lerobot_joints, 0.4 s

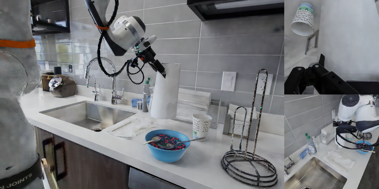R joints -27 5 48 -120 -59 138 91, 642 144 287, 57 -34 -74, 51 86 0, 81. Camera 20 -437 370, 62 76 -21, 78 -63 3
{"j1.pos": -26.6, "j2.pos": 5.1, "j3.pos": 47.8, "j4.pos": -119.6, "j5.pos": -59.3, "j6.pos": 137.6, "j7.pos": 90.9, "grip.pos": 92}

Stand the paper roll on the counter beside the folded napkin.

{"j1.pos": -23.4, "j2.pos": 12.8, "j3.pos": 46.2, "j4.pos": -117.4, "j5.pos": -69.0, "j6.pos": 135.3, "j7.pos": 99.3, "grip.pos": 49}
